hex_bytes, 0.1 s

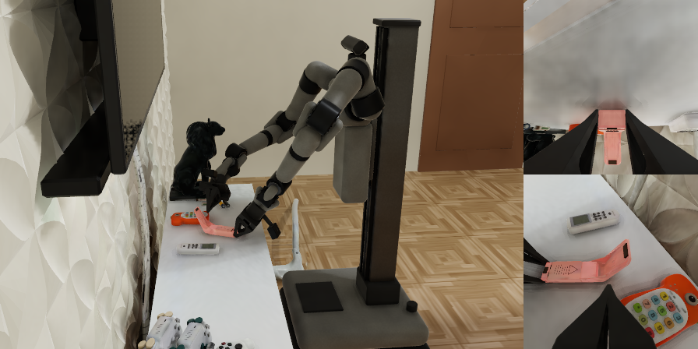R -183 762 1738, -24 57 -79, -96 0 29, 0. L -77 808 1655, -56 81 17, -30 -1 -95, 31. Camera 823, 0 34 94, 100 0 0

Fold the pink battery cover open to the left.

7DC7AE80B82E7C47E2FFF800800800800800800C59
